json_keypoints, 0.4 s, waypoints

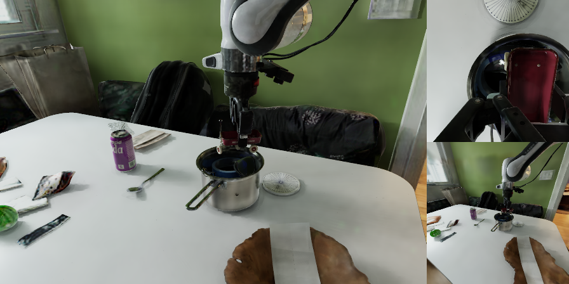R 675 121 162, 1 0 -100, -85 53 -1, 50. Camera 228 560 458, 71 -56 -44, -63 -77 -4
{"arm": {"points": [673.8, 121.7, 282.2, 704.8, 102.6, 162.7, 645.9, 139.7, 161.7]}}

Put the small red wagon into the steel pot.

{"arm": {"points": [683.9, 138.1, 276.3, 696.9, 130.0, 156.3, 671.1, 146.0, 156.3]}}
